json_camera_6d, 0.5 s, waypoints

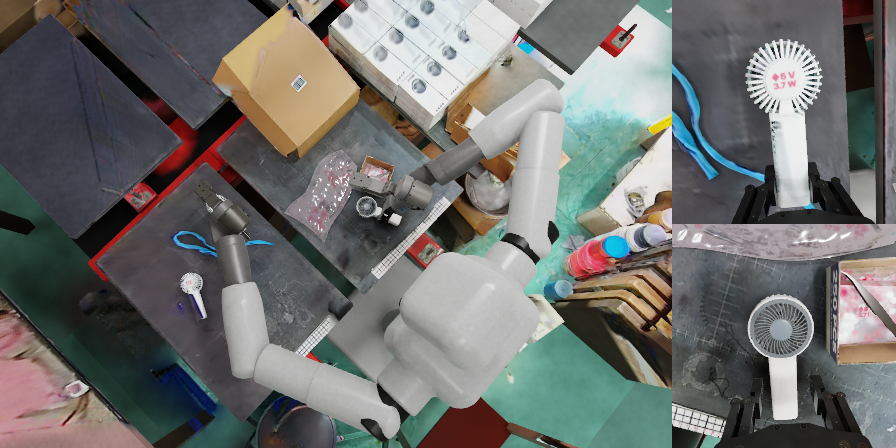R 138 -42 1331, -19 13 97, 37 -91 19, 44. L -289 1 1320, -17 4 99, 71 -69 15, 28. Camera 1357, 0 -21 -98
{"right": {"position": [0.138, -0.042, 1.331], "rotation": [-0.910, -0.397, -0.122, 0.371, -0.908, 0.195], "gripper": 0.044}, "left": {"position": [-0.289, 0.001, 1.320], "rotation": [-0.686, -0.723, -0.087, 0.708, -0.690, 0.148], "gripper": 0.028}}

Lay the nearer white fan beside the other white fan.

{"right": {"position": [0.138, -0.042, 1.330], "rotation": [-0.910, -0.396, -0.122, 0.369, -0.909, 0.195], "gripper": 0.044}, "left": {"position": [-0.292, -0.005, 1.309], "rotation": [-0.685, -0.723, -0.089, 0.709, -0.690, 0.146], "gripper": 0.015}}
